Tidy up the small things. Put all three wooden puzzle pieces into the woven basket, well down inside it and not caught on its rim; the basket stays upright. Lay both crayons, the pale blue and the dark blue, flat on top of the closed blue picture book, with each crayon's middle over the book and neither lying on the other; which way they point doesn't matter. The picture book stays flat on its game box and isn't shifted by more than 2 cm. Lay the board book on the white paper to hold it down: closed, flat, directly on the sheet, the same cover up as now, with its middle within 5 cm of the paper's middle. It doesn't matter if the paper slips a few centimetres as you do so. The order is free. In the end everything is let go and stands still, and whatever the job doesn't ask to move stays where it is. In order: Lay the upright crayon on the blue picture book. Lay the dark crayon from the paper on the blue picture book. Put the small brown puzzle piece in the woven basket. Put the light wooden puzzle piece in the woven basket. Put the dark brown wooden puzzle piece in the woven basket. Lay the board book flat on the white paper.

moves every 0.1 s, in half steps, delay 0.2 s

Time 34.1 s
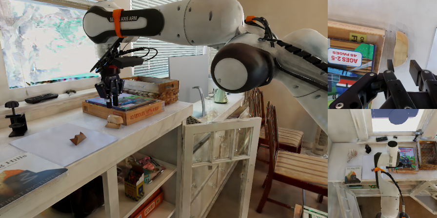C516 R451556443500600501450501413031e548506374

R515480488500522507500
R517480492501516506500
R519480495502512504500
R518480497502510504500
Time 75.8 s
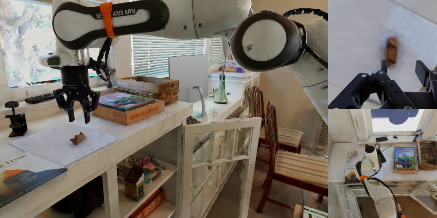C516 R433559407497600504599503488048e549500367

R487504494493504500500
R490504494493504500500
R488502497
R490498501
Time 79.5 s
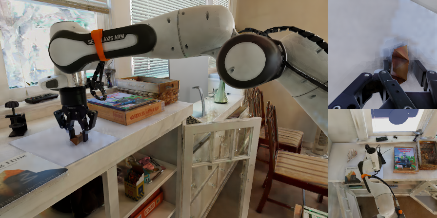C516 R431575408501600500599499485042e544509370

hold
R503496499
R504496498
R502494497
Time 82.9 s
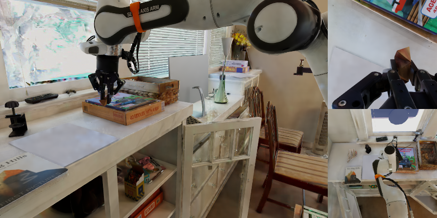C516 R447550443484597515596519482021e562491373

R550476583517494503490
R542482569515494502490
R544480570515494502490
R543480571515494502490
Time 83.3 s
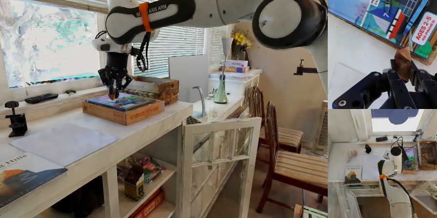C516 R452547454480596520596523482021e566488374

R548476579517494503490
R542480566513494501490
R543480567513496501490
R543478571514496504490
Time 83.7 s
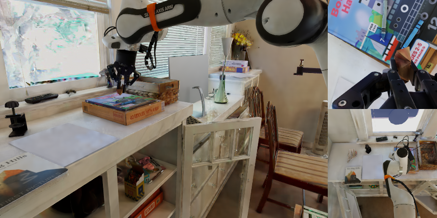C516 R458543465477594526595528483021e569487376

R545476580516494505490
R538482564512494503490
R540482565512494503490
R538480568512494503490
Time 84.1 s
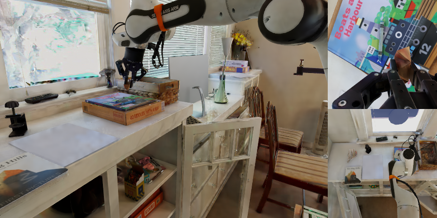C516 R464540476474591532594532485021e572486377

R540476576513494506490
R533482561510494504490
R533484565510494504490
R530484570511494505490
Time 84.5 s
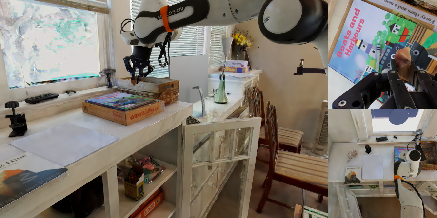C516 R469537487472589537593535486021e574486379

R527484582512494507490
R521490569510494506490
R515494578510494506490
R511498585511494505490
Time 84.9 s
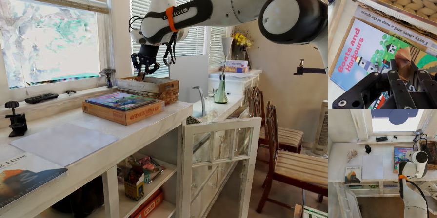C516 R474534495469586540591539487021e575486381

R508498597513494506490
R502498584511494505490
R498500591511494505490
R494500597513494506490
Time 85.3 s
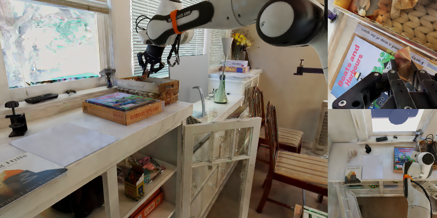C516 R478534505467583544590542489021e576488384

R494500609515494507490
R493502592513494506490
R490506595513494506490
R488506599513494506490
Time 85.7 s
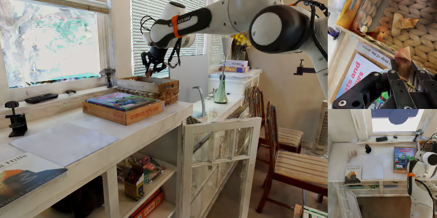C516 R481534518464580549588546491021e575494391

R487506608515494507490
R486504590513494506490
R476526584514494508490
R466546578514494508490
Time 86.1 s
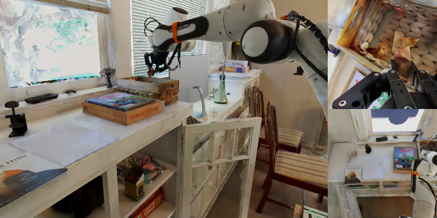C516 R483535530462576553587549492021e573501398

R460558572514492508490
R457574554513492506490
R458580537511492505490
R461572521508494503490
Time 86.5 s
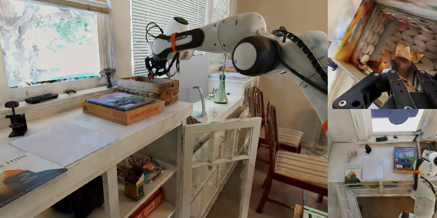C516 R480543538460573555585552494021e571508402

R468562511504494498490
R475550506500494496490
R479540503500494496490
R481534505500494496490
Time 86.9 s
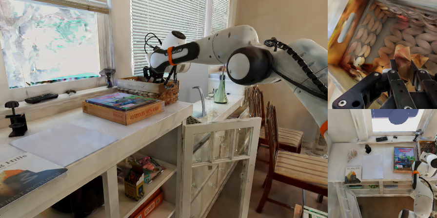C516 R477554540459572556585553495021e569514405

R481530505500494496490
R481528505500494496490
R482526503500494496490
R482526503500494493490
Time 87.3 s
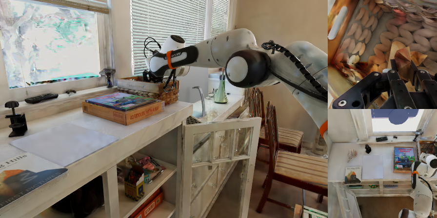C516 R477558540459573555585552494021e569516406

R483526501500494493490
R485524502500494493490
R486518500500494493490
R486514500500494493490
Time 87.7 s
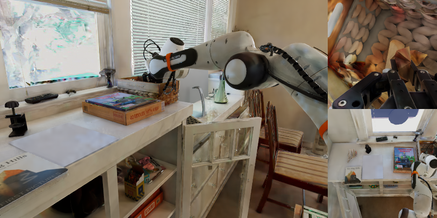C516 R477561540459574554585552494021e568517407

R486510500501494494490
R487508499501494494490
R487508499501494494490
R488508500501494494490
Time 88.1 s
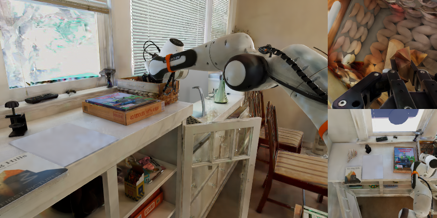C516 R477561540460574554585551494021e568519407

R489504503501494494490
R492498505
R496492507
R501492506
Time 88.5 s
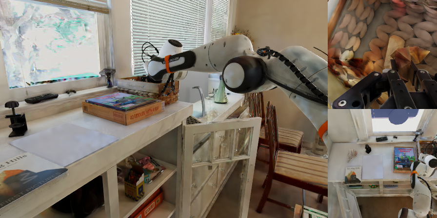C516 R475563539460575552587549495021e567520407

R502494504
R503498502
hold
hold
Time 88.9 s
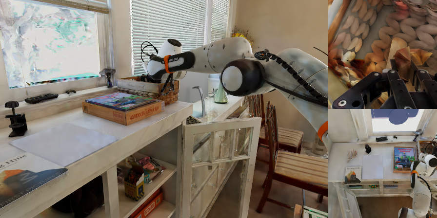C516 R475562540460575553587549496021e567522408

hold
hold
R501500498499502502519
R501500498499502502519
R501500498499502502519
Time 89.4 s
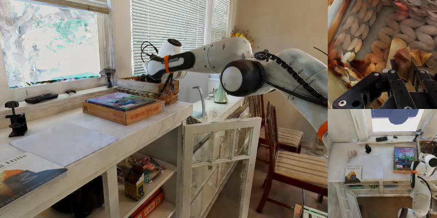C516 R475562540460575553587549496021e567522408

R501500498499502502511
hold
hold
hold
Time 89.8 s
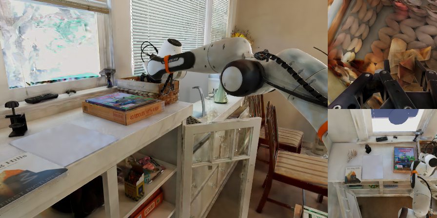C516 R475562540460575553587549496040e567522408

hold
R501474498502500504500
R501450498507500507500
R509404501509500508500
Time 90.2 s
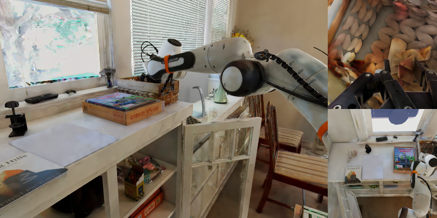C516 R475562540460575553587549496040e567521407

R520372498509500508500
R531364470502502504500
R539370442498504499500
R529416412495506497500
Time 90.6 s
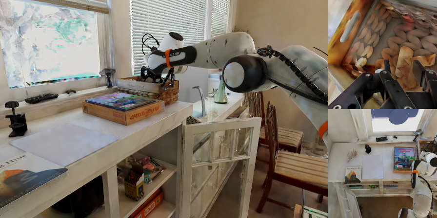C516 R476547541457570558585553499040e568516405

R520456392496508495500
R513490381497510493500
R512506401499508494500
R513510402500508496500
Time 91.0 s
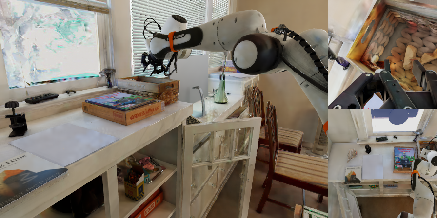C516 R476534529460570559585553495040e571501396

R515508403502508497500
R513504395504508498500
R509502409504506498500
R505502404503506499500
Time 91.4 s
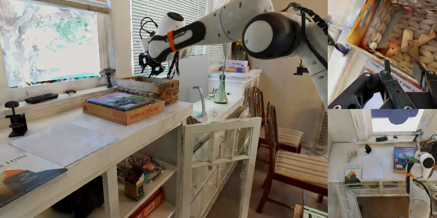C516 R475536517463570561585552491040e573492387

R503502403503506499500
R500502397506506499500
R500502413504504500500
R498502409504504500500
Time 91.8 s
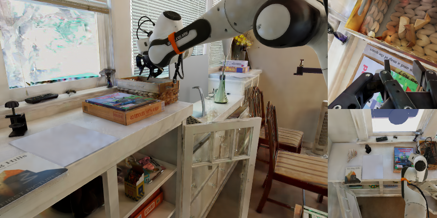C516 R474536506466570563585551489040e574486379

R496502408504506500500
R492502399504506500500
R492500415
R491502412503504502500
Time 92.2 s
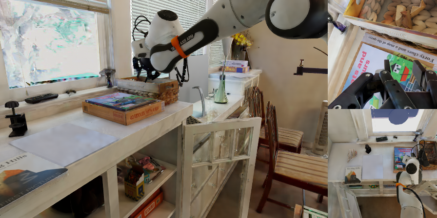C516 R473537494469569565585551486040e576482372

R493502413504506500500
R489504404506506499500
R492502418
R493502413503506499500
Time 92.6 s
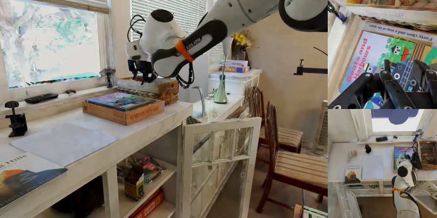C516 R469539481470568567584552485040e579478366

R494502414503506499500
R492504406504508498500
R495502421504506498500
R492500418504506498500
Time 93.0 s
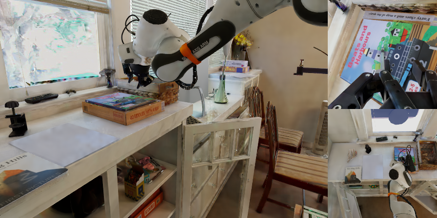C516 R467540470472567569583553483040e581477362

R492500415504506498500
R488500405504508498500
R491498419504506498500
R490498418506506499500
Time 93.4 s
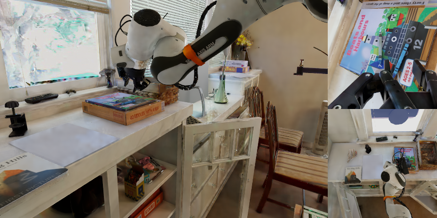C516 R464542459475567570583552480040e582475359

R491498417506506499500
R487500407506508499500
R489498423506506499500
R488498420507504497500
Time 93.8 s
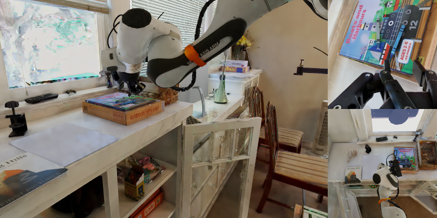C516 R461543445478566572582552477040e583475356

R487498419507506497500
R486498409507506497500
R488496424506506499500
R486496423507506500500
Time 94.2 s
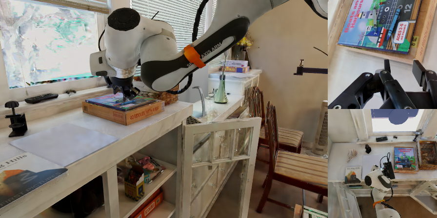C516 R459545433482565573582552474040e582474353

R487496422507506500500
R485498413507506500500
R486498428507504500500
R485500425508504498500
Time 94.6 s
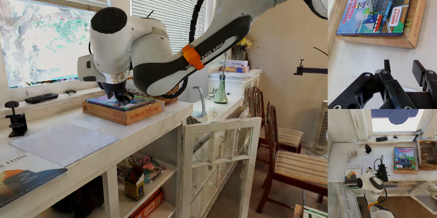C516 R457546423484565575581552472040e582474351

R484502424508506498500
R480506415508508498500
R479504431507506500500
R474504428505498510500
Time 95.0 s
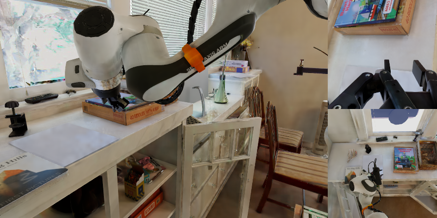C516 R456548409487563576580552470040e581474348

R471504425505490522500
R475504426505486526500
R480510415503480530500
R487510407501478533500
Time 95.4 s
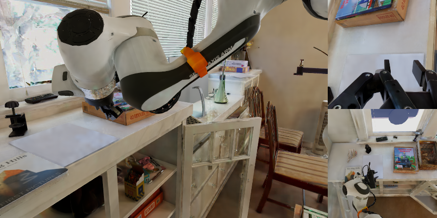C516 R453549400482561577576558472040e581474346

R492508410499478532500
R498508405501478533500
R497508402499476535500
R500510406499476532500
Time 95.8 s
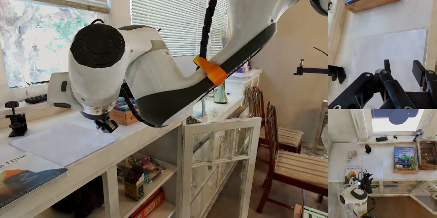C516 R450552388466557575568570478040e585473345

R499512403499476532500
R499512403499476535500
R497510406499478532500
R495514405498478534500
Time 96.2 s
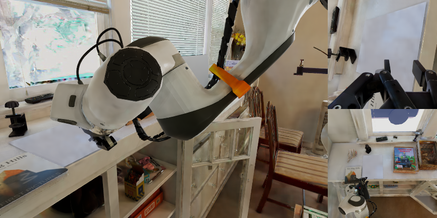C516 R449555375450549571557581484040e588472344

R492518403498476534500
R491516412499478532500
R487524412499476532500
R479530412498476534500
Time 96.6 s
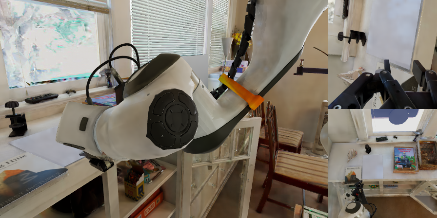C516 R448558362435540565543589488040e589472342

R476530421500480531500
R472534431501482529509
R470532439502484527509
R470530446501486524508
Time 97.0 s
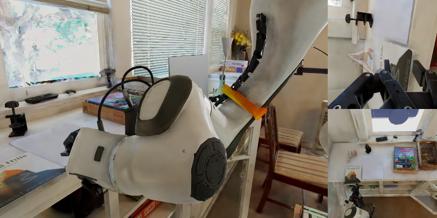C516 R447563351424530557530595490042e586473341

R472526454502488520500
R473520460503490518500
R480510468503492514500
R480508471503492511500
